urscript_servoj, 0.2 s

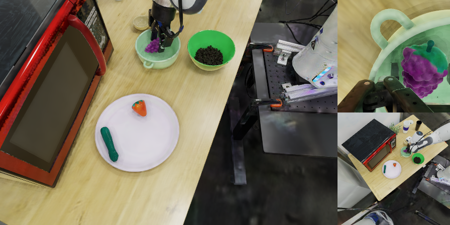R joints -6 18 3 -135 23 164 -57, 549 -28 32, 17 11 -98, -51 86 0, 58. Camera 464 547 637, 4 -45 -89, -100 -8 0
servoj([-0.0978, 0.3178, 0.0509, -2.3607, 0.4036, 2.8648, -1.0021])
rq_move(85)

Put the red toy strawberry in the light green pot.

servoj([-0.0748, 0.2578, 0.0245, -2.3696, 0.3720, 2.8156, -0.9632])
